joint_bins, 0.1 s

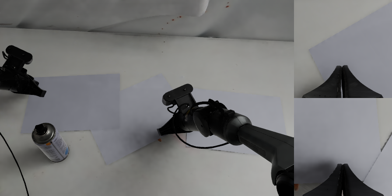R joints 35 113 -64 0 17 0, 380 -61 37, 41 25 -88, 53 -85 0, 0. L joints 18 114 -70 -37 28 70, 449 392 57, 50 -11 -86, -35 -93 -8, 0. Camera 15 -8 725, 53 6 -85, 10 -99 0

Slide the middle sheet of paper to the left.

128 128 129 127 127 129 0 128 128 128 127 128 129 0
